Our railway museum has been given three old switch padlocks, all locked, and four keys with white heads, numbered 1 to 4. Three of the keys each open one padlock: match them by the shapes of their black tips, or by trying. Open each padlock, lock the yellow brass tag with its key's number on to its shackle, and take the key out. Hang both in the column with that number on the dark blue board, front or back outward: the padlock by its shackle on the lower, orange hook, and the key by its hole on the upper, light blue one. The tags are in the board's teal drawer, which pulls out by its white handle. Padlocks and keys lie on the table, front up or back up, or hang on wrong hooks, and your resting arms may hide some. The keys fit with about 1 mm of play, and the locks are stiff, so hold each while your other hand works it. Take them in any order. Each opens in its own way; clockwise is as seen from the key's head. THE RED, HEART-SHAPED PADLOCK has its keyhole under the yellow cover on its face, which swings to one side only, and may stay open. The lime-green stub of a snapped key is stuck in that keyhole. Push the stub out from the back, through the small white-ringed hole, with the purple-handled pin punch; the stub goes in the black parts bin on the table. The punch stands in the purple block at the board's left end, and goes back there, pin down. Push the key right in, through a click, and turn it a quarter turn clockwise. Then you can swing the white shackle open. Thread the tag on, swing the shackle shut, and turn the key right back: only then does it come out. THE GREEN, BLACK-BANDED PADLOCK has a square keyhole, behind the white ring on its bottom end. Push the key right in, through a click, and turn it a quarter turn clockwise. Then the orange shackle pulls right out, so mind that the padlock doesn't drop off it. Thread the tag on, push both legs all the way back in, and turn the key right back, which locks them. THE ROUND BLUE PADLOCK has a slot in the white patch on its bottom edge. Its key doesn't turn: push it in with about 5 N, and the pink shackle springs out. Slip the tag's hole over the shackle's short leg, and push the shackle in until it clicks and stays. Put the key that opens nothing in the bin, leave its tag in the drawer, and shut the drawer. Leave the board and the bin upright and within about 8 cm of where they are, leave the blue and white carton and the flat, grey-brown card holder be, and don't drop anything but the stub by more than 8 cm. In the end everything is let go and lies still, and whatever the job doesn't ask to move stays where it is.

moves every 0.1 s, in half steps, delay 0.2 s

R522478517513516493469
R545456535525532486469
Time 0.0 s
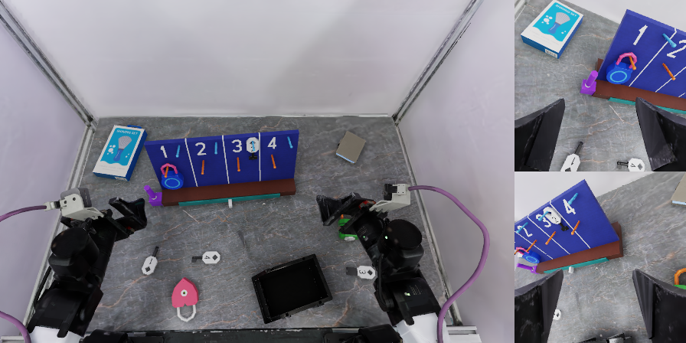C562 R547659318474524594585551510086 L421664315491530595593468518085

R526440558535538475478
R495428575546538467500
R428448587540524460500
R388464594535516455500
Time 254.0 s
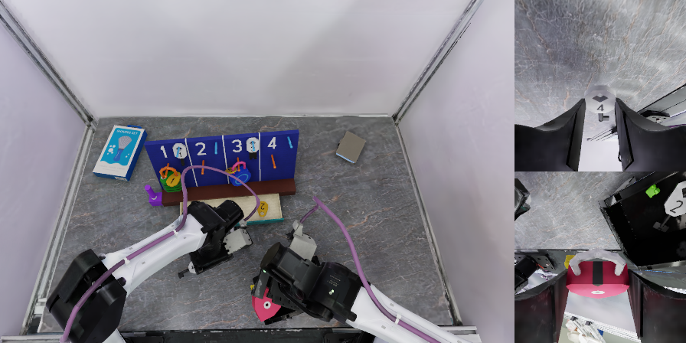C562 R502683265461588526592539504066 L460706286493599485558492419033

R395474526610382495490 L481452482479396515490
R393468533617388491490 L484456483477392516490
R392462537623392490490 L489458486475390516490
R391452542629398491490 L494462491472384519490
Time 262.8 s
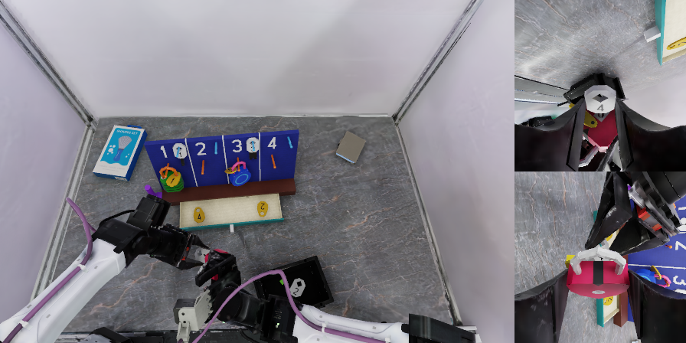C562 R472684283427550548500431572066 L466691290548586516528467590033

R508484527454530525490 L512490524546482467490
R508484525467526518490 L514488525535488475490
R509486522482520510490 L514488525525494484490
R507488523493516506490 L513486528516500490490
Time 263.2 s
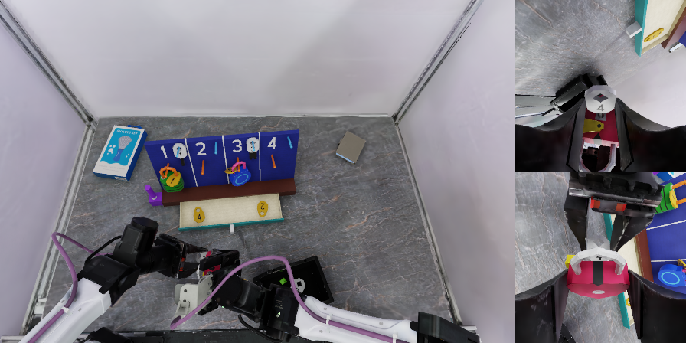C562 R472683283426552543512448584066 L466692289555576534515451586033

R505488523499512504490 L511488528513500493490
R505490523500510502490 L508488527513500493490
R505490521502510501490 L508490527513500493490
R505490519502508501490 L508490525511500493490
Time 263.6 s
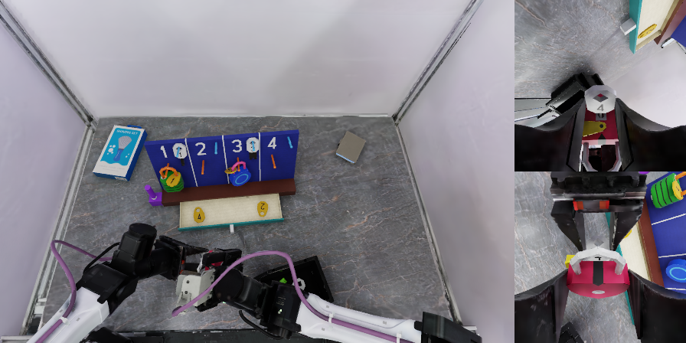C562 R472683284427553544516451586066 L467691290556575536514448584033

R501492514502506501490 L506492519509500496490
R500494508 L503492514505500497490
R499496504 L502494508
L499498504
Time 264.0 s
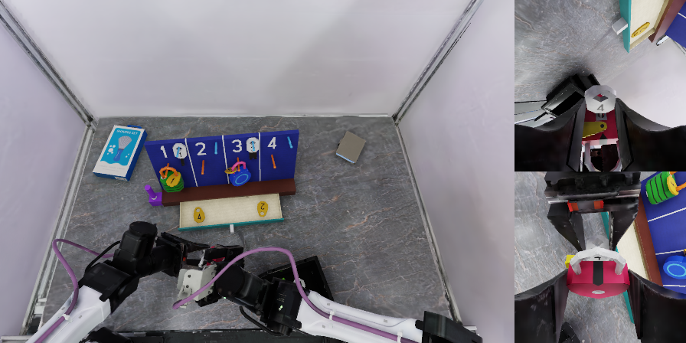C562 R473682287428552546519450585066 L468691292557572539513445582033

R496498499
R496500499
R495500497
R497502497
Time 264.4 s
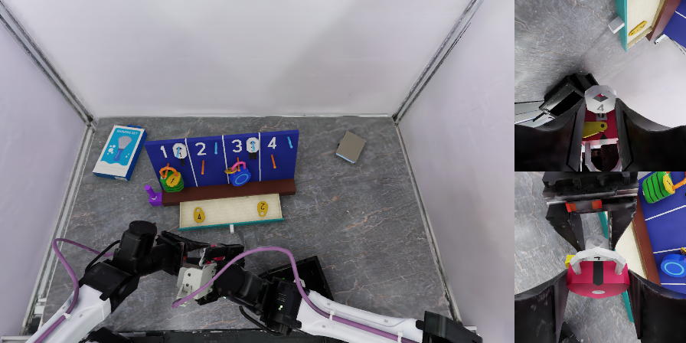C562 R473682287428552547519450584066 L468690293558572539513444582033

R497502497
R497502497
R497502497
R498502499
hold
L500500500500500500522
L500500500500500500522
L500500500500500500521
R503506495 L492506508501494506500
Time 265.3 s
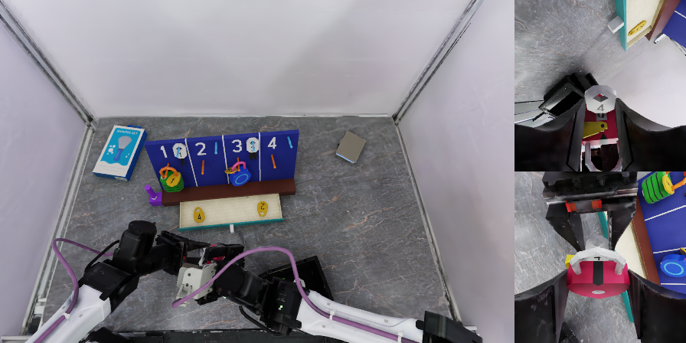C562 R472681287427550547520450584066 L469689292561570537514445582053

R505510495 L488508511502492508500
R505510495 L488508511502492508500
R505510495 L488508511502492508500
R505510495 L490508510502492508500
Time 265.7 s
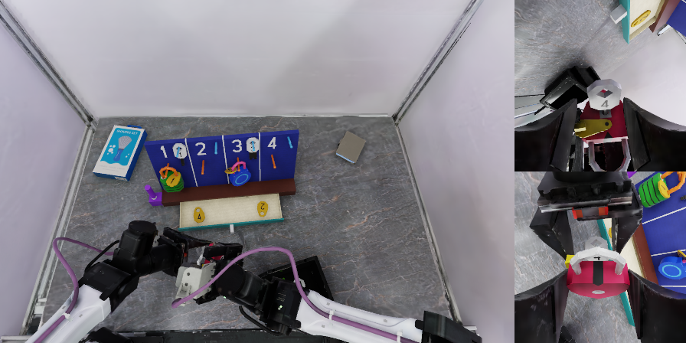C562 R472680287427550547520450584066 L469689291561570537514445582054

R505510495 L492506508501494506500
R505510495 L495504505
R505510495
R505508497
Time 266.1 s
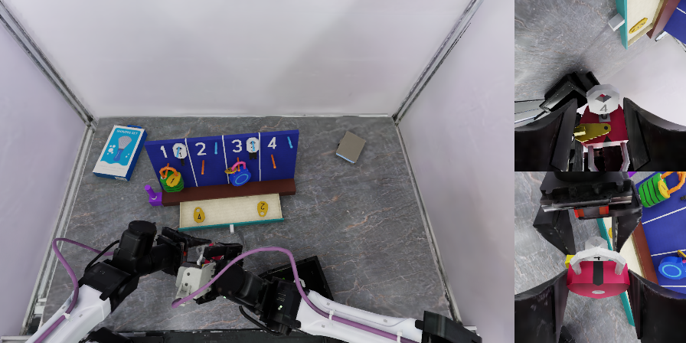C562 R472681287427550547520450584066 L468690293558571539514444582054

R506508499
R504506499
hold
hold
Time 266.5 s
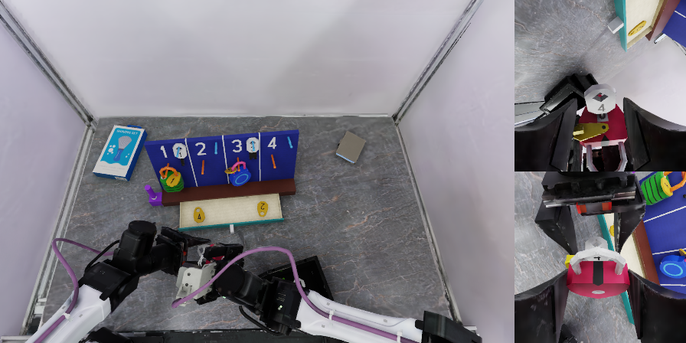C562 R473681287428551547520450584066 L468690293558572540514444582054

L492488492
L482476486
L473464482
L468456479
R510522479486496493490 L486458475514522499460
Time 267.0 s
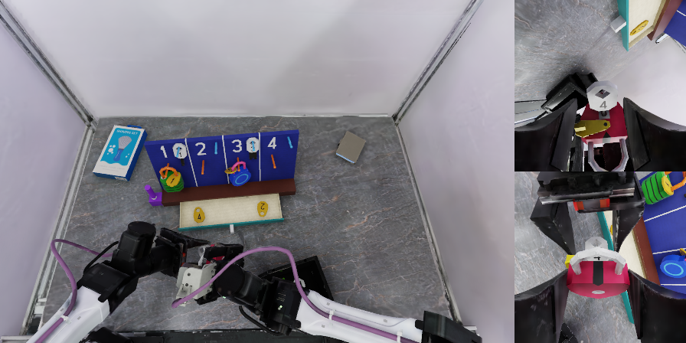C562 R473681287428551547519450584066 L467689291557572539513445582054

R521544458472490486490 L504464464524544498460
R526528434459480491490 L515454466547566499460
R529502421449472502490 L515434476569578496484
R529454430451468519490 L512408489593582495492
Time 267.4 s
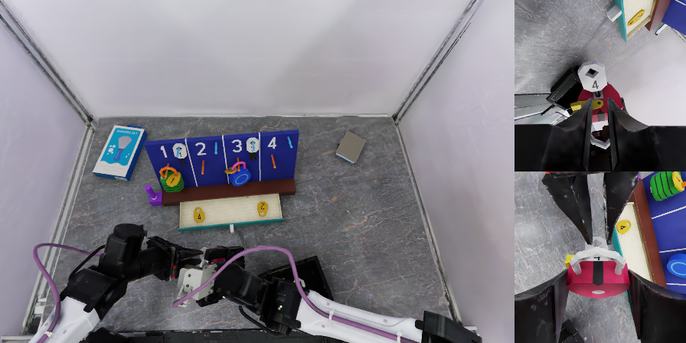C562 R474686283429558540514456589066 L465685287562569537523439576009

R527412440457466535490 L511394493609582493500
R519396450465462545490 L514386491621580492500
R512400452472458549490 L516384488628576493500
R506408454483452549490 L521386483634570496500
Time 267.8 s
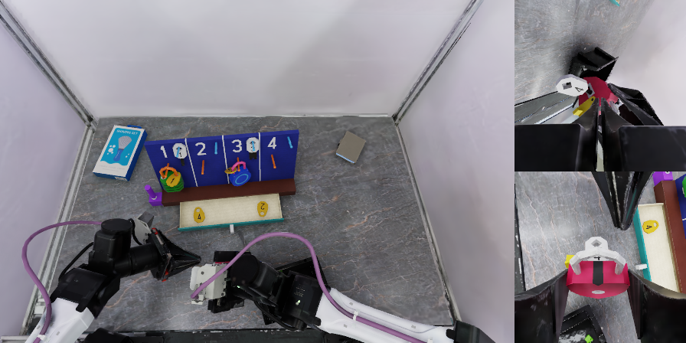C562 R479674277416552517506477597066 L466673286577551538543414528000

R500412457491450551490 L522386481639566497500
R489402463507446558490 L525388476644560500500
R485390469521446565490 L527390473646554501500
R483400479530450561490 L532404460633548500500
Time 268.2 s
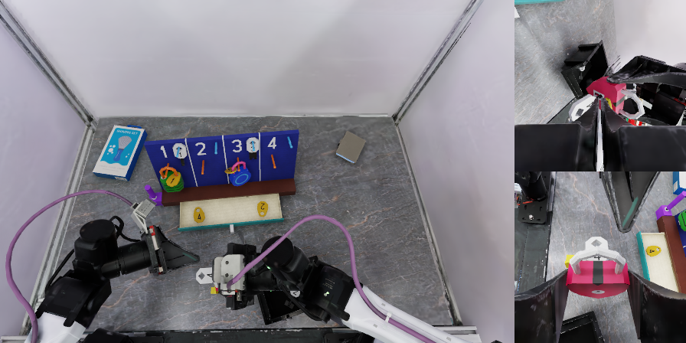C562 R480665274407536501495484599066 L468662284587530538542414472000

R483416488535458555490 L530416454619542499500
R487456495527470537490 L527442449585534497500
R486498501515480519490 L524466445557530497500
R492516500506488507490 L516488463532520497500
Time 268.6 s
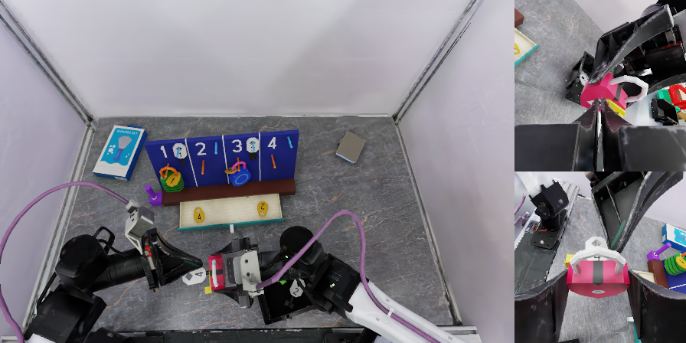C562 R477653274402512487484470594066 L473649277595511529530444423000

R498514499503492503490 L508498482518512500500
R503504497505494503490 L503502497512506499500
R503498497505494505490 L502500500510504500500
R503500497505496503490 L501498498510504500500
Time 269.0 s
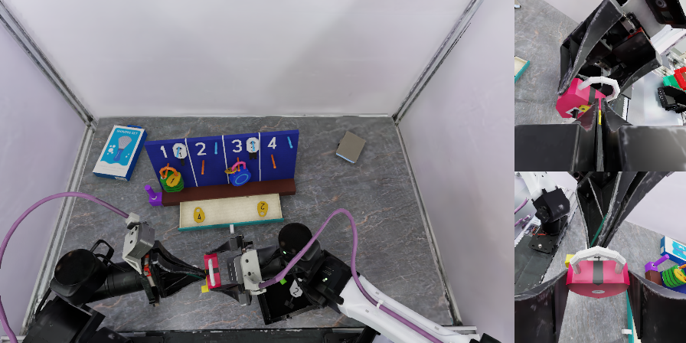C562 R475655274402511483481470593066 L475647273597507524524452416000

R503500497505496503490 L501498498510504500500
L501500498508504498500
L501502498506504499500
hold
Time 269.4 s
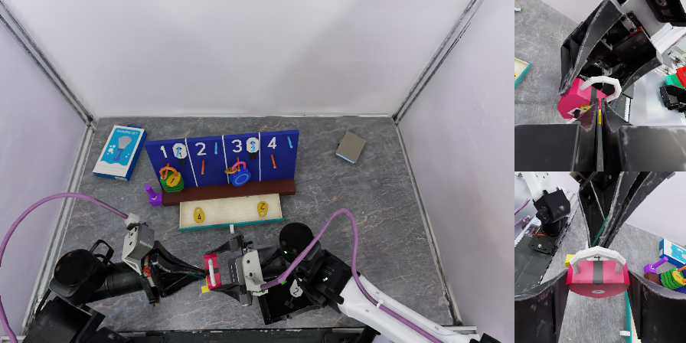C562 R476655274402511482480468592066 L475647273597506523523455414000

hold
hold
hold
hold
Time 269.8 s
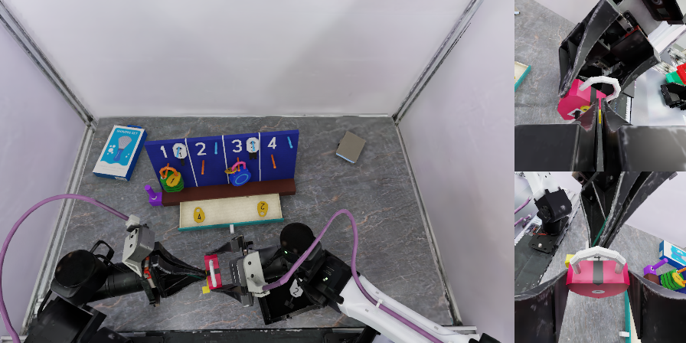C562 R476655274402510481479467592066 L475647272597506522522456413000

hold
L509500502
L519502502502500500500
L528502504
L531500511
L521504518498492500500
L511502520498490499500
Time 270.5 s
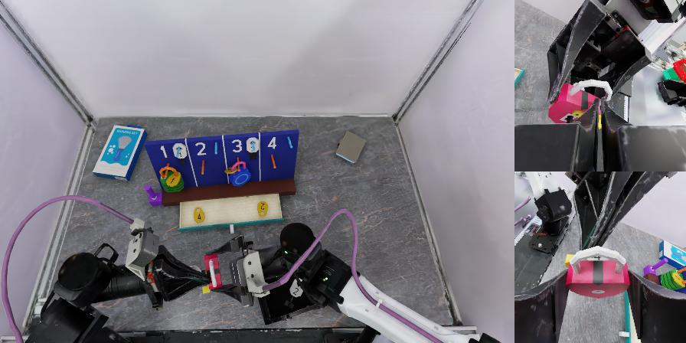C562 R476655274402510481479467592066 L478647270598504517517458411000

L505498503498490499500
L506496488498492499500
L508498473498492499500
L505504468496492499500
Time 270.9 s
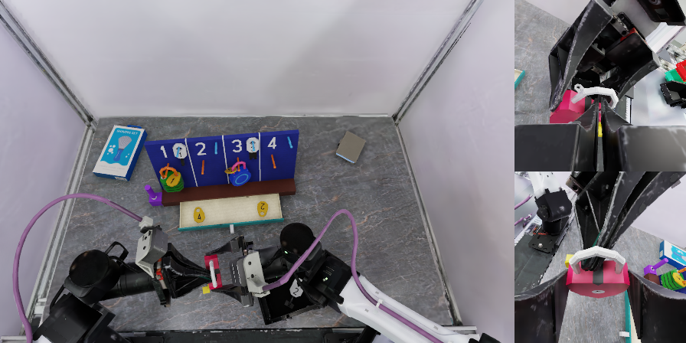C562 R476655274402510481479467592066 L481647270598504519519459411000

L505520468490494502500
R499500504 L504528472488494503500
R499500504 L503526485488492503500
R499500504 L500524492486494503500
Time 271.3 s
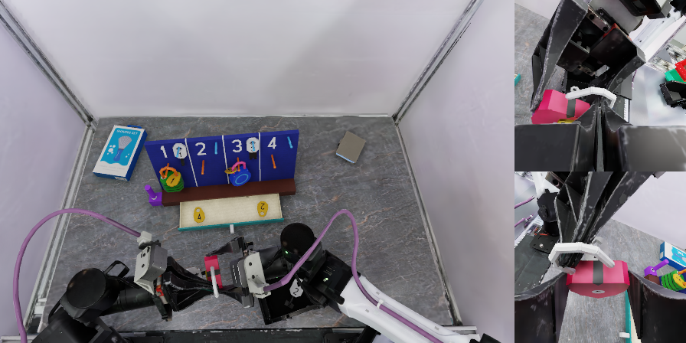C562 R476655273403510480478467592066 L482647265598503520519462410000

R497498507 L496516501487498505500
R497498507 L491506504486500503500
R497498507 L482504502487502505500
R499498506 L477504497487502505500
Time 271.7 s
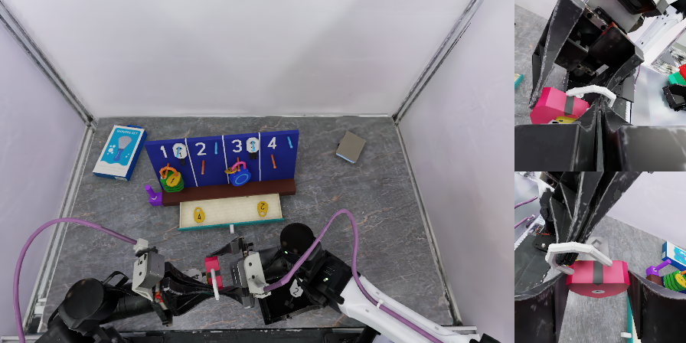C562 R476655273403511480478468592066 L481648265597502523522462410000

R499496502 L475500491488504503500
R500496498 L481492488492504500500
R499496496 L483490490494502499500
R499496496 L481488490
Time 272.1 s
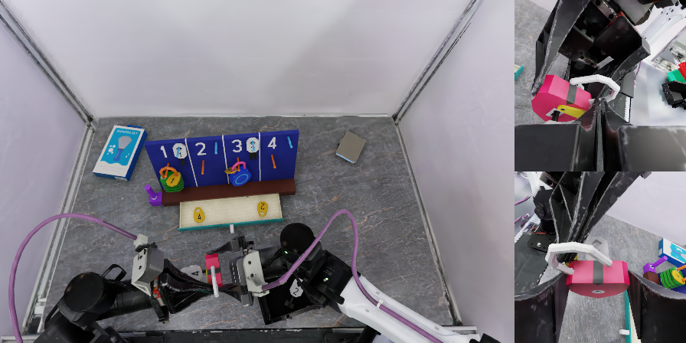C562 R476656275402511483480468592066 L478650265597505522522459411000

R499496496 L480490492
R499496496 L478490495
R499498496 L484492493494500501500
R499498496 L488492494
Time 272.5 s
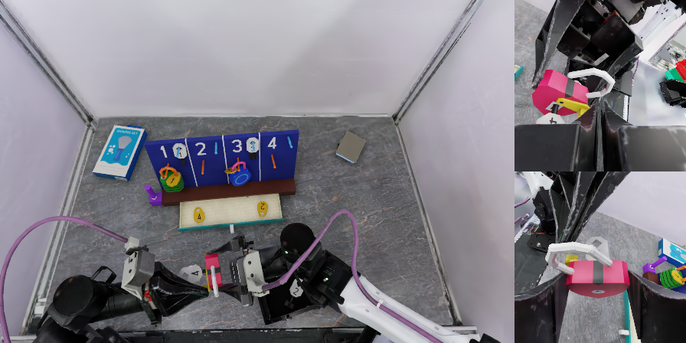C562 R476655275402511483480467592066 L476649265598504522521459411000

R499498496 L493490496
L495488497
L496486499
L496486499
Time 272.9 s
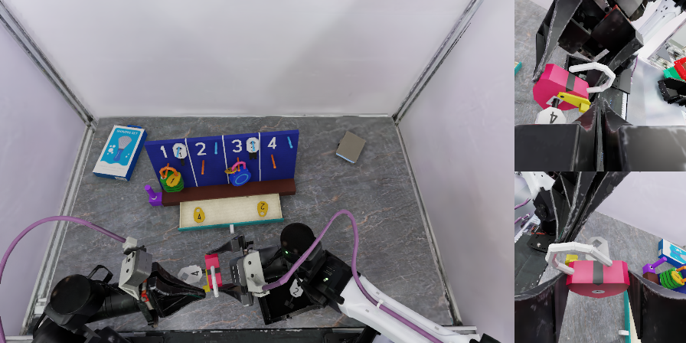C562 R476655274402511482480467592066 L475649264598505521521458412000

L496488501
L496494501
hold
hold
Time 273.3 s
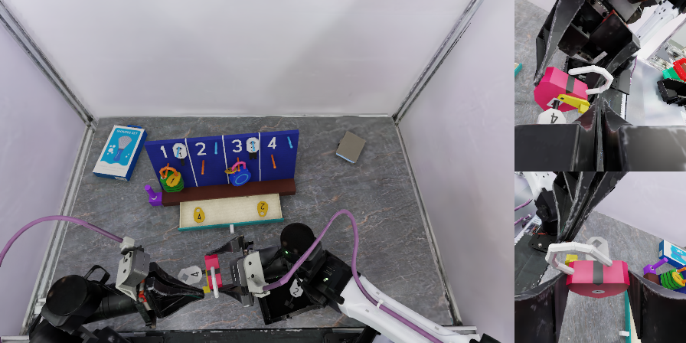C562 R476655274402510482479467592066 L474648264598505521521458412000

hold
hold
hold
L508498508
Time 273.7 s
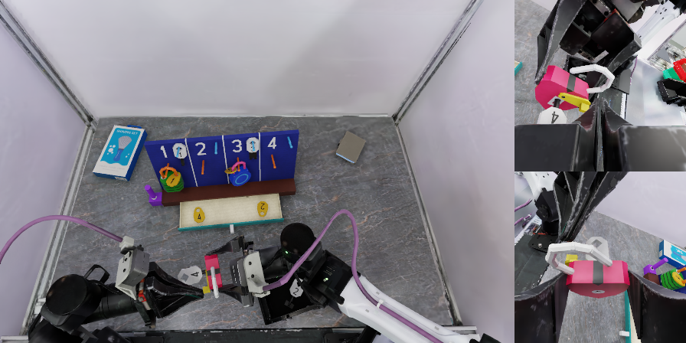C562 R476655274402510482479467592066 L474648264598505521521458412000

L516496517498500500500
L524496523
L531496528
L536496522
L537492518505496495500
L526488516507494494500
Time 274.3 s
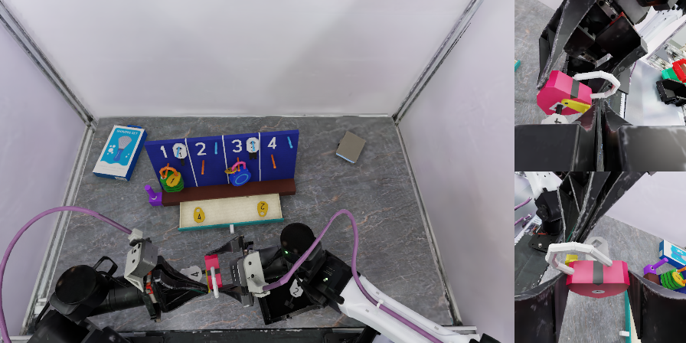C562 R476655274402510482479467592066 L478649266598508519521455413000

L516486515507492494500
L510492506505492497500
L509500496505494497500
L509506486503496497500
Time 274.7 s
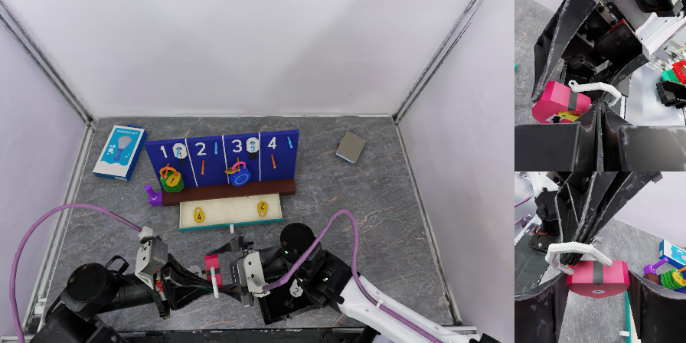C562 R476655274402510482479467592066 L480648267598507520521455413000

L509516486
L506520490
R499498504 L507522494
R499498506 L501516504
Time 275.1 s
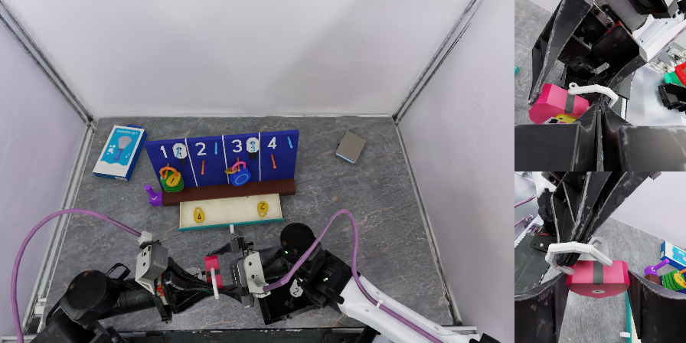C562 R476655273403510479477468592066 L481648265597505523522457412000

R499500506 L494506510
R499500506 L485508507
R499500506 L482506500
L482506492
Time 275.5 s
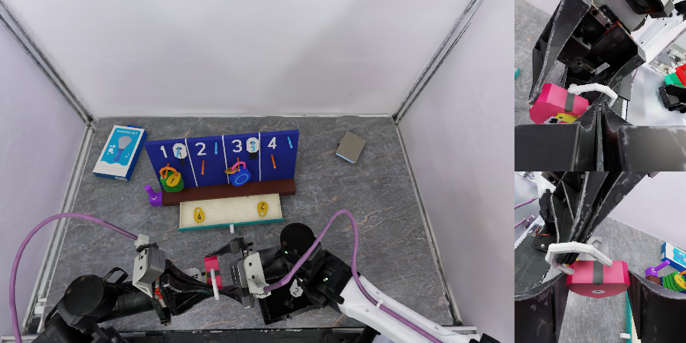C562 R476655274402510482479467592066 L480648266597505524523457413000

R502504500 L487504489
R501504498 L487502489
R501504498 L488504491
R501504498 L484504491
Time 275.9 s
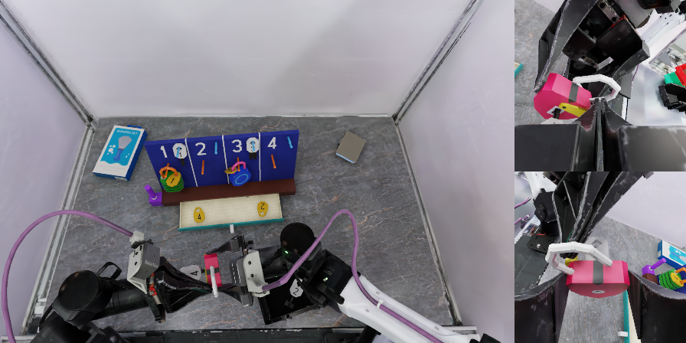C562 R476655274402510482480467592066 L477648266597505523523456413000

R501504498 L484506493
R501504498 L488506494
R501504498 L494506493
R501504498 L499506496
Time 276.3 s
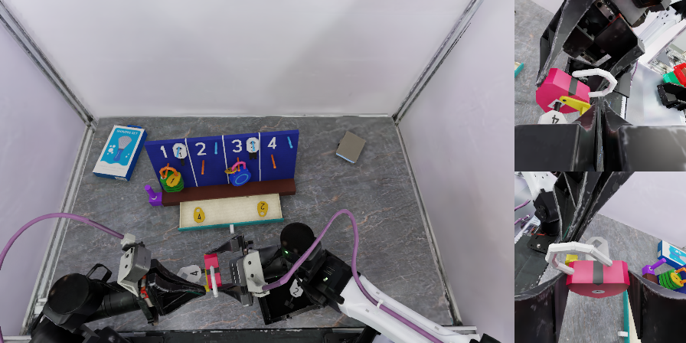C562 R476655274402510482480467592066 L475647265597504523523456413000

R501504498 L500504498
R501504498
R501504498
R501504498
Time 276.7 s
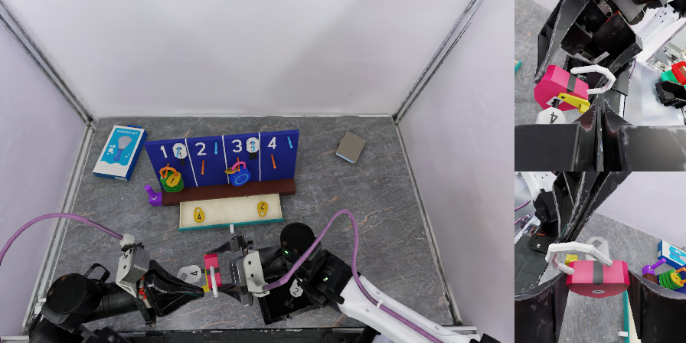C562 R476655275402510482480467592066 L474648264597505522522455413000

R501504498
R501504498
R501504498
hold
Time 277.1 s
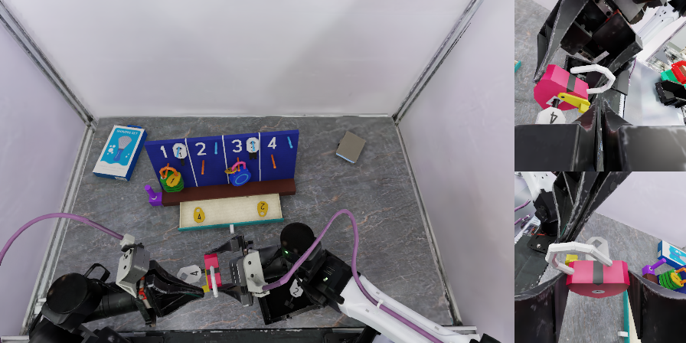C562 R476655274402510482480467592066 L474648264598505522522456413000

hold
hold
hold
R509510510509506502490 L493514497497500505540
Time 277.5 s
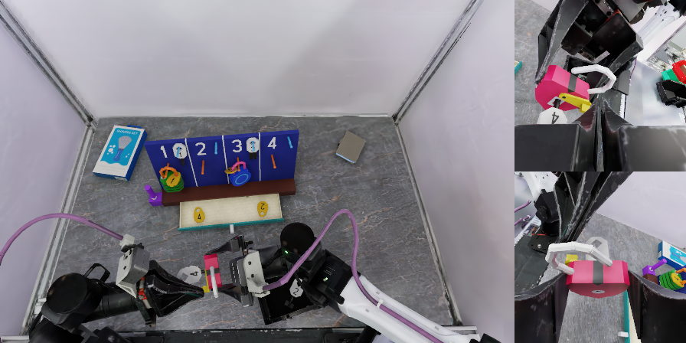C562 R476655274402510482479467592066 L474648264597505522522457413004

R515516521520512506490 L485528497496500507540
R540542530532522505490 L462558513491486516540
R560556536543530507490 L442582526491474525510
R575566530540532503490 L418604562489448531506
R577568523535530502490 L404620592486428536500
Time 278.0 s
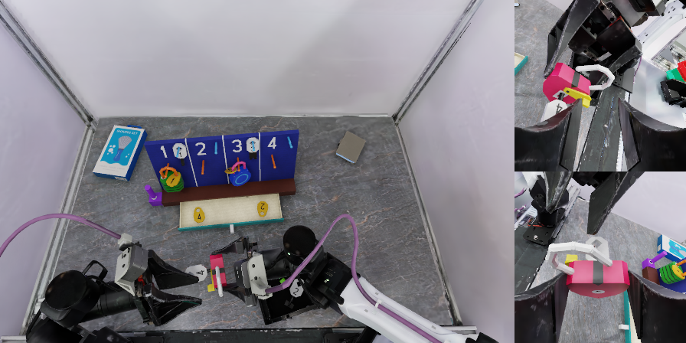C562 R481664276402513488484462591066 L470651267595510529531457415048

R563550514527522500490 L395624623484408539500
R553538506518516498490 L387618641485394540500
R533508499508508500490 L399606649486390538500
R523492493500502502490 L407596657490388535500
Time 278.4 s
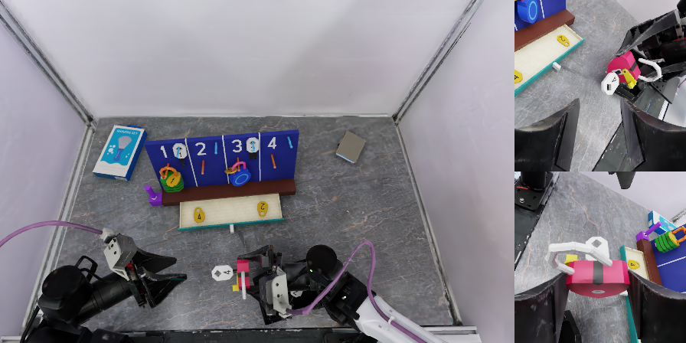C562 R493676276401516500492454588066 L454668285569530566572462442048

R509478484492496500490 L434592649489392533500
R502472475484490500490 L447584644491392531500
R488452466475482500490 L467578631489396533500
R477424462472476502490 L479566622490400535500
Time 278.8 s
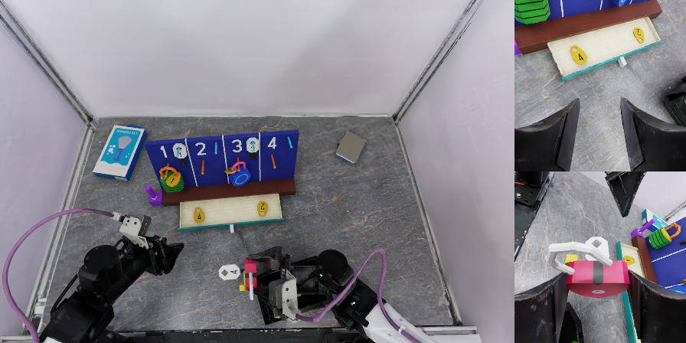C562 R495675275401516499492456589066 L448689303528555579596477482048

R467402464475474506490 L507534618497414533500
R463400463477474505490 L527518609503430530500
R467424471482478502490 L538502586508452519500
R470440478488484501490 L539498561509470510500
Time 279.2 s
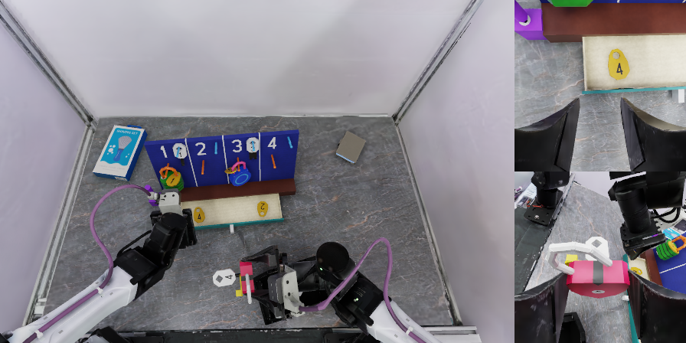C562 R491662273401511490486462592066 L452700318492565575599496513048

R482466486492490500490 L515492527510480506500
R489480488494494499490 L501488512509486504500
R493488489496496499490 L492490500507488504500
R496488491 L491494496505490505500
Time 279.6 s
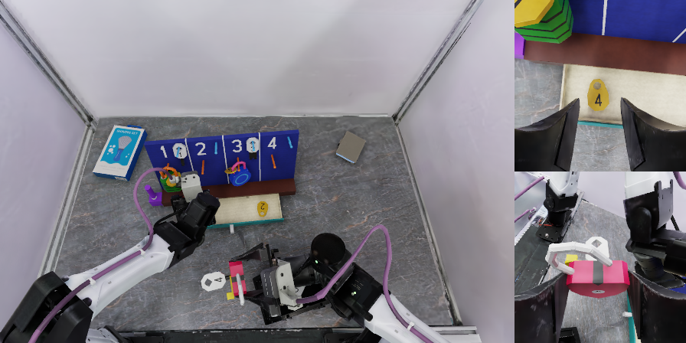C562 R488656271402510484482466592066 L457701327484564575598499522048

R496488491 L493494497505490503500
R494488491 L493494497505490503500
R494488493 L496494499505492503500
R497490497 L496494499503494503500
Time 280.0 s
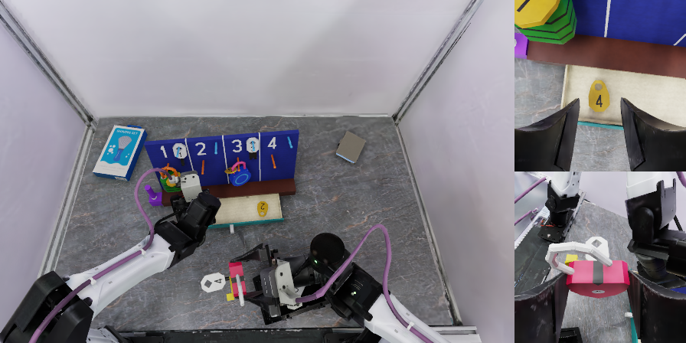C562 R488656270402510483481467592066 L457701326482563575597500524048

R500496500 L496496501
hold
hold
hold
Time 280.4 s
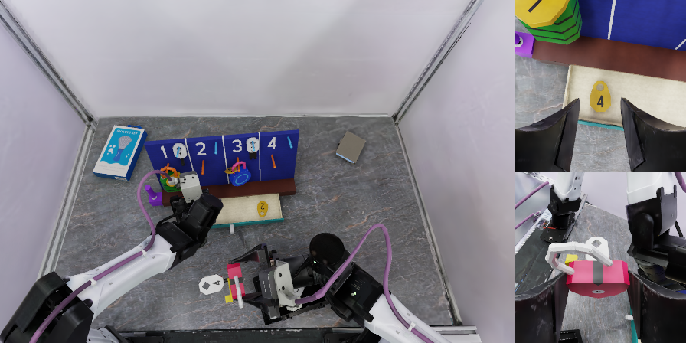C562 R487655270402510482480467592066 L456700326479562576596500527048

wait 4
L502522500
L504538499
L504542499501500498500
L501544498
L501536498
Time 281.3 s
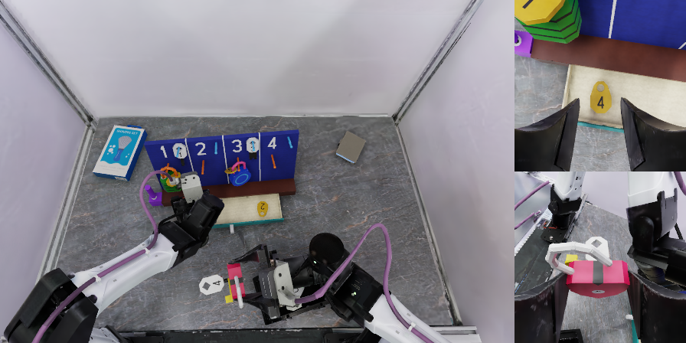C562 R487655270402510482480467592066 L456704326478563575596502527048

L504530501503500495500
L504524499
L504522499
L501522498
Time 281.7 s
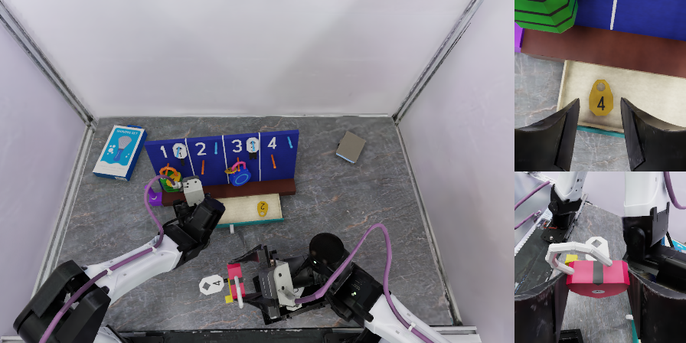C562 R487655270402510482480467592066 L457708326478562575596502527048

L501526496
L501528494
L499528494
L501520496
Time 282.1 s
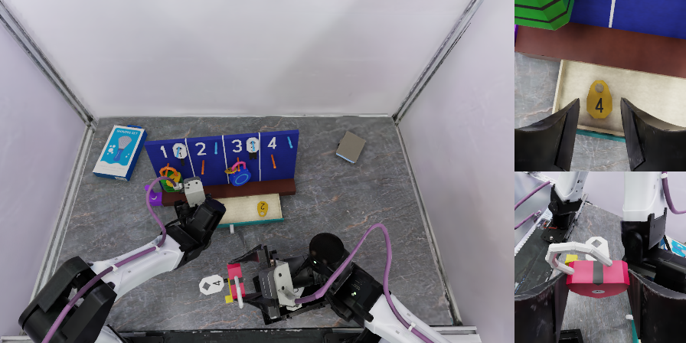C562 R487655270402510482480467592066 L457710327478562575596502527048

L501514498
L501508498
L501508496
L501508494
